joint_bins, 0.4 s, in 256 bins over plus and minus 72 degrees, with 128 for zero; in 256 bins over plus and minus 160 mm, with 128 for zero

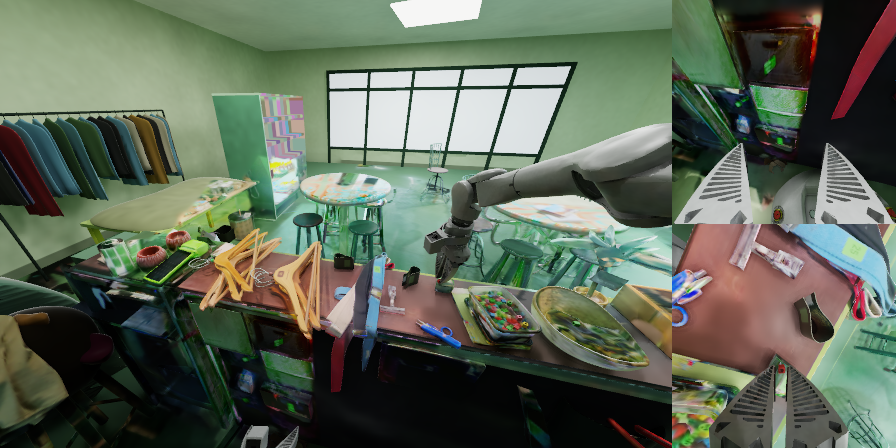R joints 32 -33 -140 -55 32 2 55, 531 -342 55, 15 -2 -99, 97 22 14, 18. L joints 111 0 4 -96 1 6 3, 213 204 -232, 76 0 -65, -1 -100 -1, 119. Base. Camera -106 27 597, 89 0 -46, 0 -100 0

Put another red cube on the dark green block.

130 127 128 126 128 128 128 41 128 128 128 128 128 128 128 253 128 128 128
